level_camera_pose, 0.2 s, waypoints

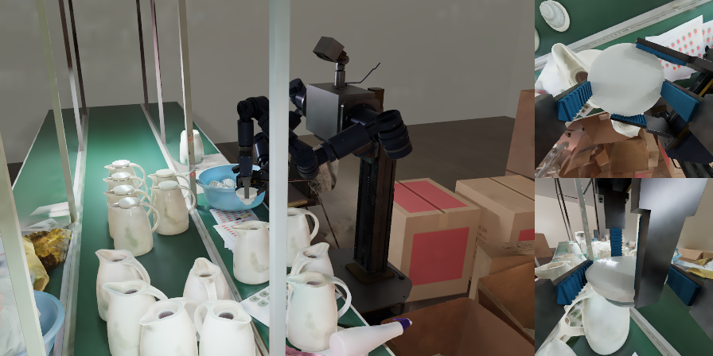R -73 644 1619, -31 0 -95, -95 0 31, 77. L -74 638 1612, 1 100 1, -1 -1 100, 77. Camera 926, 0 34 94, 100 0 0
R482661655469500405405500531077 L481659653501600501499499600077

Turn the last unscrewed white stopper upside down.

R482661655469501405405500531037 L481659653500600500500500600036
